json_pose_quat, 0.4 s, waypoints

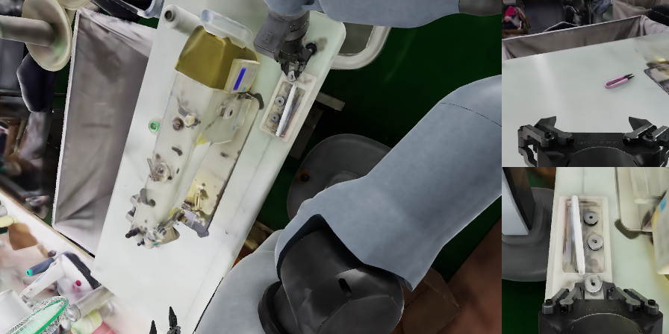R 249 -384 14, 0 41 -91, 100 0 0, 25. L 295 452 111, 75 -29 -60, -36 -93 0, 103. Camera 55 -367 743, 24 32 -91, -85 -39 -36
{"right": {"position": [0.249, -0.384, 0.014], "rotation": [0.149, -0.693, -0.690, -0.148], "gripper": 0.025}, "left": {"position": [0.295, 0.452, 0.111], "rotation": [0.082, 0.879, -0.163, 0.441], "gripper": 0.103}}

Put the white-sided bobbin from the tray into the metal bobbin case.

{"right": {"position": [0.250, -0.384, 0.038], "rotation": [0.147, -0.693, -0.690, -0.149], "gripper": 0.019}}
